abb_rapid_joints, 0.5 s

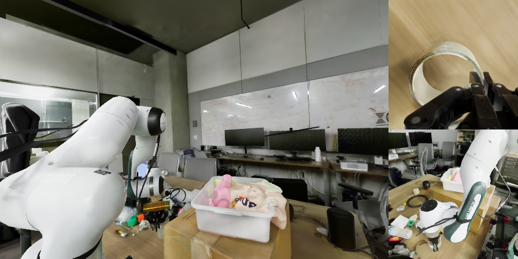R joints 23 45 8 -112 -18 157 -2, 502 321 68, 1 -1 -100, -73 68 -1, 7. Camera -99 -391 602, 81 58 1, 58 -81 -5
MoveAbsJ [22.9,44.8,8.3,-112.2,-18.2,156.8,-1.8], vmax, fine, tool0;
g_MoveTo 7.1;

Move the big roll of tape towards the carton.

MoveAbsJ [22.3,36.5,6.3,-129.8,-20.4,166.5,-0.1], vmax, fine, tool0;
g_MoveTo 0.2;
